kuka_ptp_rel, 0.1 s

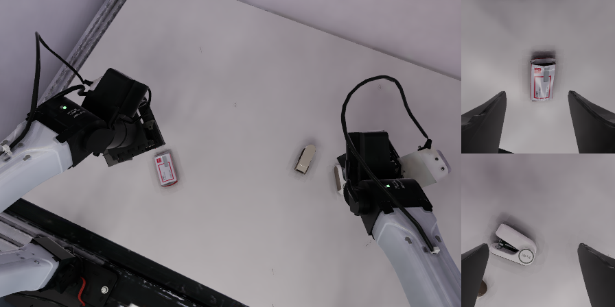R joints 26 107 77 -39 37 62, 404 -190 85, 53 -41 -74, -66 -75 -6, 94. L joints -9 80 56 -46 -10 -52, 284 265 98, 36 12 -92, 68 -71 17, 62. Camera 143 11 759, 29 12 -95, 40 -92 1

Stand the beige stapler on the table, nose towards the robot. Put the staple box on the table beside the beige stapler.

R: PTP_REL {A1 -0.21, A2 3.37, A3 5.55, A4 -5.04, A5 -2.23, A6 3.94}
L: PTP_REL {A1 -0.56, A2 3.85, A3 2.28, A4 -1.67, A5 1.00, A6 0.33}
L: GRIP(61.6)
